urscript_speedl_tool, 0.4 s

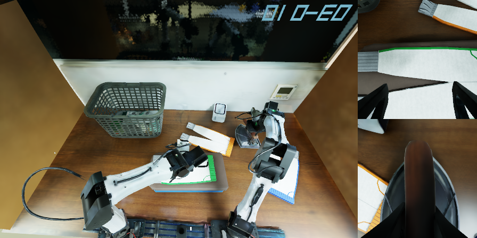R 407 736 541, -8 91 42, 100 8 2, 29. L -2 685 322, -3 82 57, 100 5 -2, 74. Camera 862, -1 76 65, 100 2 0

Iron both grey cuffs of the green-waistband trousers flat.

speedl(in_tool([0.004, 0.073, 0.051, -0.10, 0.00, 0.17]), a=5) # right
rq_move(255) # right
speedl(in_tool([-0.021, 0.079, 0.004, -0.02, -0.09, 0.00]), a=5) # left
rq_move(80) # left
